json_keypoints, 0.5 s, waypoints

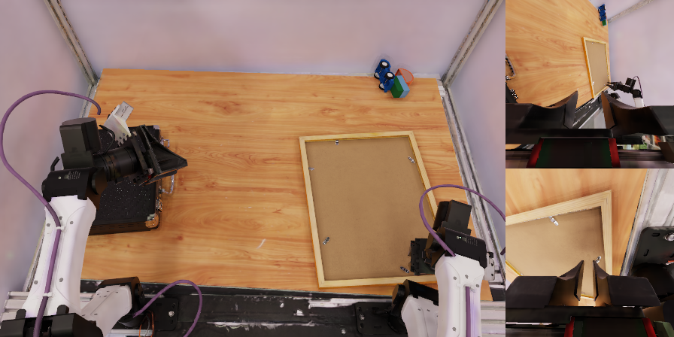R 125 -349 49, 19 -26 -94, -96 13 -23, 19. L 256 197 253, 59 -68 -43, -14 -61 78, 51. Camera -171 12 950, 51 3 -86, 2 -100 -2
{"right": {"points": [101.9, -317.0, 162.3, 144.0, -351.3, 53.5, 106.0, -346.2, 44.3]}, "left": {"points": [185.3, 278.7, 304.8, 251.1, 175.1, 280.6, 260.6, 218.0, 225.4]}}

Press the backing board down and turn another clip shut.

{"right": {"points": [99.5, -316.3, 162.5, 141.0, -352.0, 53.8, 102.3, -347.4, 44.9]}, "left": {"points": [185.2, 278.7, 304.6, 250.8, 174.9, 280.6, 260.4, 217.9, 225.2]}}
